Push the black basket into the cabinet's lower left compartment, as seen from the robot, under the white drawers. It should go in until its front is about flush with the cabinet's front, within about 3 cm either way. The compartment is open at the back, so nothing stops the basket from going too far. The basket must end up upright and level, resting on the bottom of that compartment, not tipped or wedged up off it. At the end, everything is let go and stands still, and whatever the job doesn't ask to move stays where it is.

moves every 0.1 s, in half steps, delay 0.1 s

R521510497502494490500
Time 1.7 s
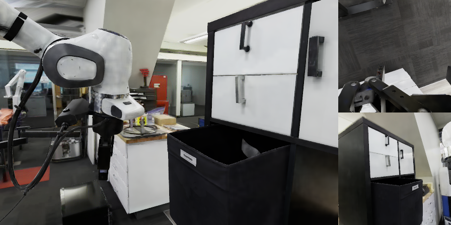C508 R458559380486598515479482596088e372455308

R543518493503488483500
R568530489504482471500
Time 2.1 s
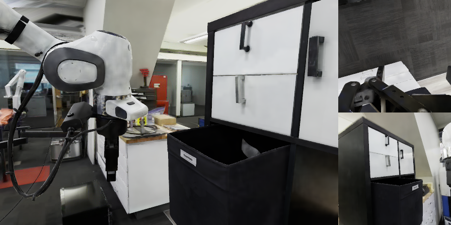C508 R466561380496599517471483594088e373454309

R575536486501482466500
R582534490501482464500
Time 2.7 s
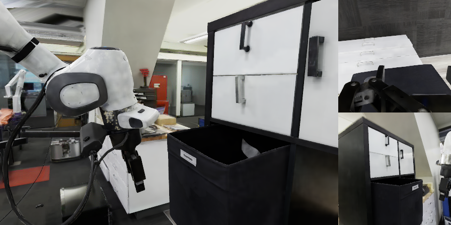C508 R483567380519596520458490590088e380453313

R581528512501490466500
R586526521505492464500
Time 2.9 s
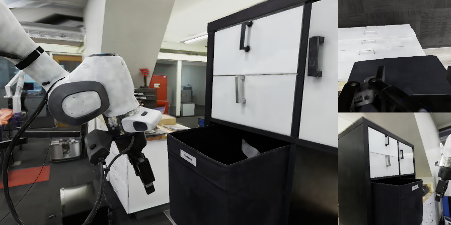C508 R489569381527594521455493589088e384452316

R585524526506494466500
R586522532509496467500
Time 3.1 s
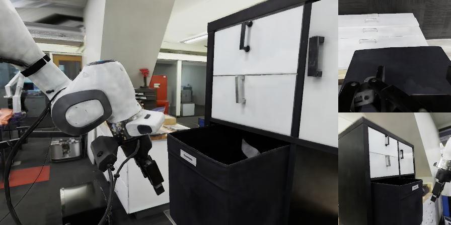C508 R495570383535591523454495589088e389452319

R589518537511496468500
R590514544514498469500
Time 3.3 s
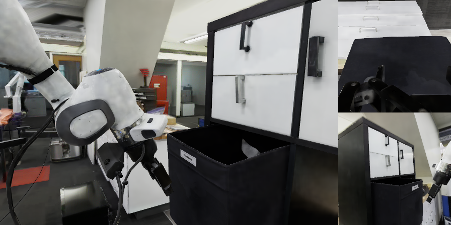C508 R500571385543587526454496588088e395452322

R591508547510498475500
R592506549509498482500
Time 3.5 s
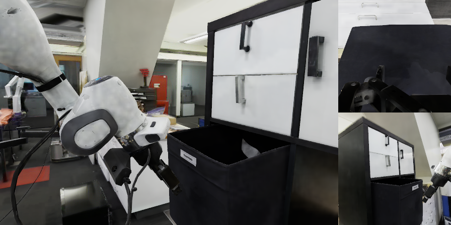C508 R506572388549582529453496588088e401453325

R590504548504498489500
R587500547504498494500
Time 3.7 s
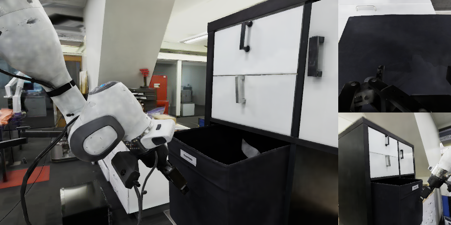C508 R512573391551581530453497588088e406454328

R590500550
R595500550
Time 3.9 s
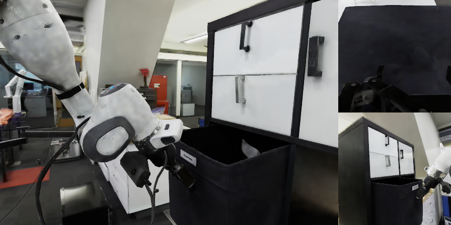C508 R517572394552580531452497588088e411456330

R577502541
R581502543
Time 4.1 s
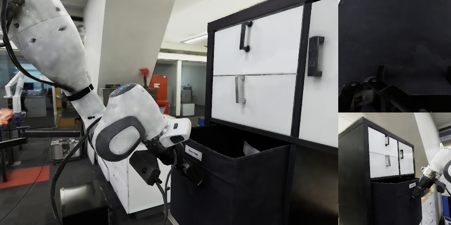C508 R523572396552579531452497588088e415457332

R584502551
R581500548498500501500
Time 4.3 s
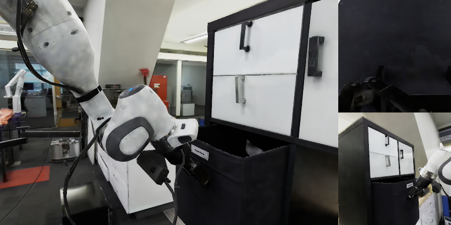C508 R527573399552579531452497588088e419459334

R588500549
R593500551
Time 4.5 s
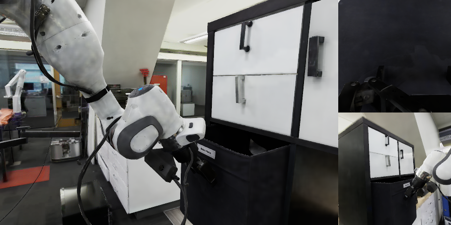C508 R532573402552579531452497588088e422461336

R585500548
R590500550
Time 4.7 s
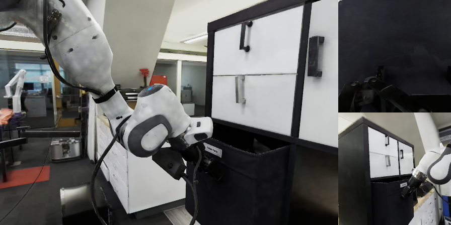C508 R538573405552579531452497588088e425463338

R594500553
R587500547
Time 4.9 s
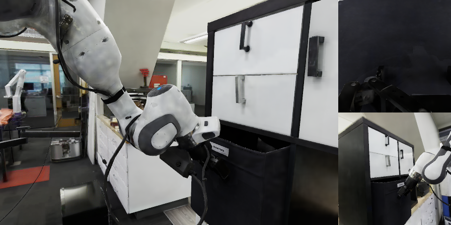C508 R543573408552580531452497588088e429465340

R592500549
R596500552
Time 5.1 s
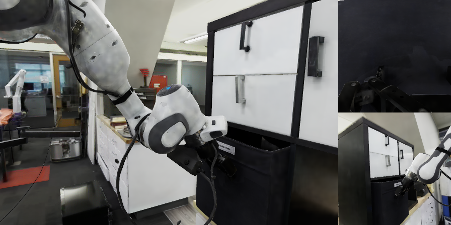C508 R548573411552580531452497588088e432468342

R581500543
R577500541
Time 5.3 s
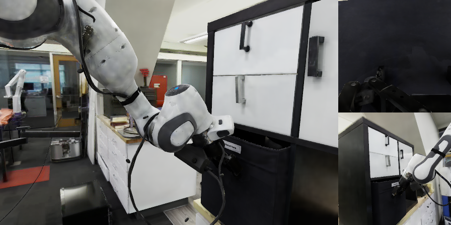C508 R554573414552580531452497588088e436470343

R574500538
R565500533
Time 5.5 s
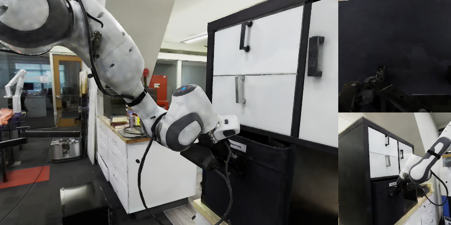C508 R558573416552580531452496588088e438473345

R556498529
R540500519
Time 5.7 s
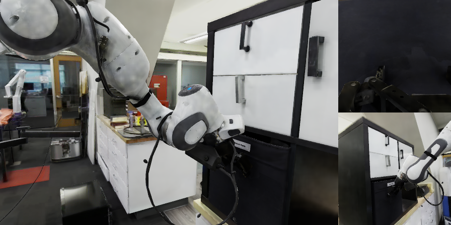C508 R561573418552580531452496588088e440475346

R528498511
R512498503
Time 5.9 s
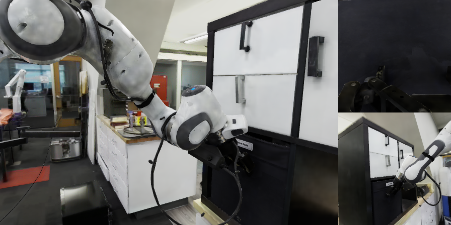C508 R563573419552579532452496588088e441477347

R501498497
R476496483
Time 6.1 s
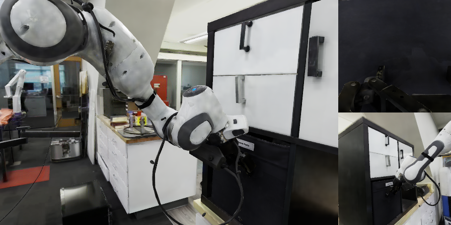C508 R563573419552579532452496588088e442477347

R452496470
R426496456
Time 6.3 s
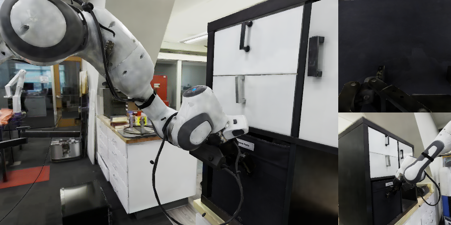C508 R563574419552580531452496588088e441476346

R411492449
R408486447
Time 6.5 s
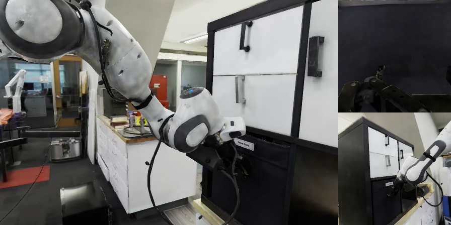C508 R559575416552580531452496588088e439474345

R418484453
R426484458
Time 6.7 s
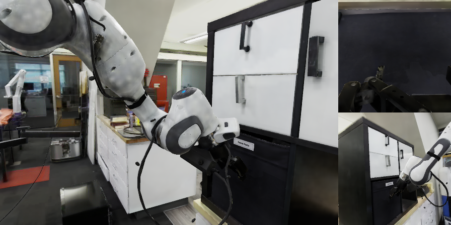C508 R554575414552580531452497588088e436471344

R435484462
R444486467
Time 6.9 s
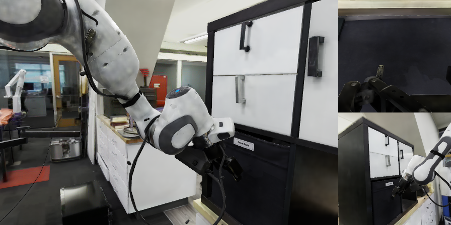C508 R550574412552580531452497588088e434469343

R451488472
R457488476
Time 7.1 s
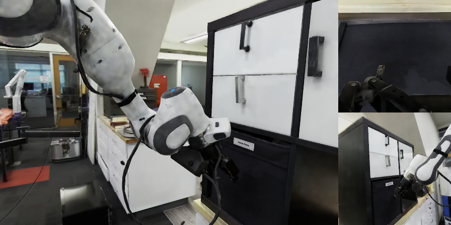C508 R547574410551580531452497588088e432468342

R463488478
R465486479
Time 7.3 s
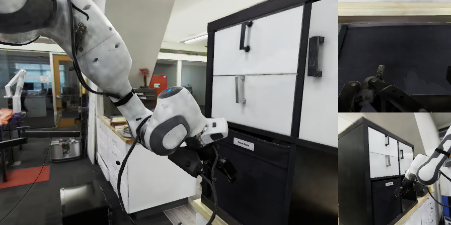C508 R545574409551580531452497588088e431467341

R465486479
R469486482
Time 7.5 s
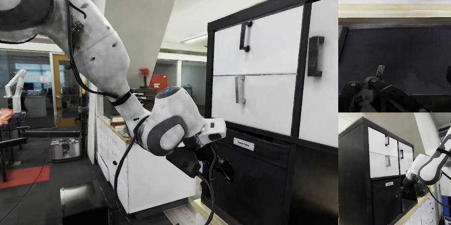C508 R544574409551580531452497588088e430466341

R474486483
R479486488
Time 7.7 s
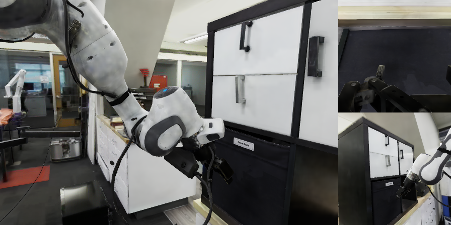C508 R543574408551580531452497588088e430466340

R481488489
R485488492
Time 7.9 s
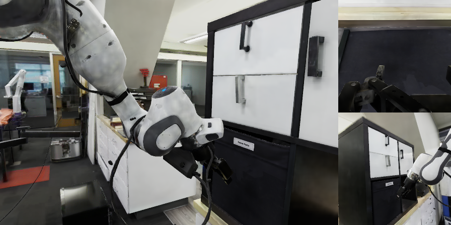C508 R543574408551580531452497588088e429465340

R487488491
R488490493
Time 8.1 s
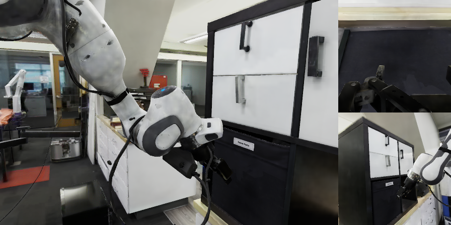C508 R542574407552580531452497588088e429465340

R491492495
R494496496
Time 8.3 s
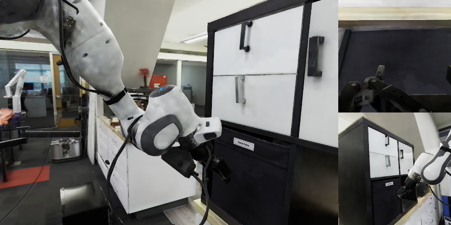C508 R541573407552580531452498588088e428464339

hold
hold
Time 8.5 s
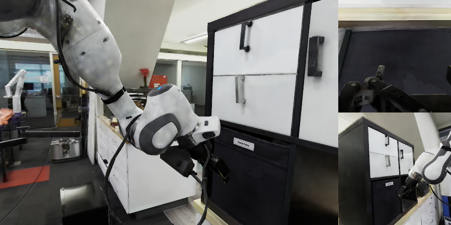C508 R540573406552580531452498588088e427464339

hold
R504502503
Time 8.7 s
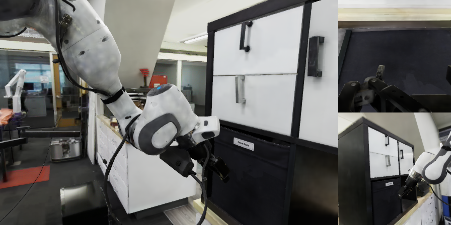C508 R540572406552580531452498588088e427464339

R504502503
R504502503
R504502503
R504502503
R504502503
R504502503
R504500503
R505500502
R505500502
R505500502
R505500502
R505500502
R504502503
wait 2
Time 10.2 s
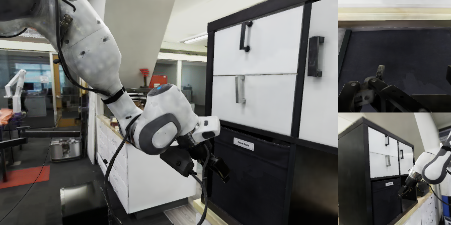C508 R541573407552580531452498588088e427464339

hold
hold
